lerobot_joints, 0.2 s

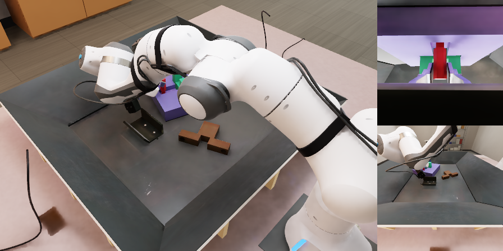R joints 13 66 -10 -55 -38 92 -6, 706 -79 99, -26 -77 -58, 94 -33 1, 23. Camera -19 480 803, 50 -49 -72, -70 -72 0
{"j1.pos": 12.5, "j2.pos": 66.5, "j3.pos": -9.9, "j4.pos": -54.9, "j5.pos": -38.4, "j6.pos": 92.3, "j7.pos": -6.5, "grip.pos": 29}

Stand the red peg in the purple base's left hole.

{"j1.pos": 12.4, "j2.pos": 67.4, "j3.pos": -9.9, "j4.pos": -54.1, "j5.pos": -38.3, "j6.pos": 92.6, "j7.pos": -6.2, "grip.pos": 0}
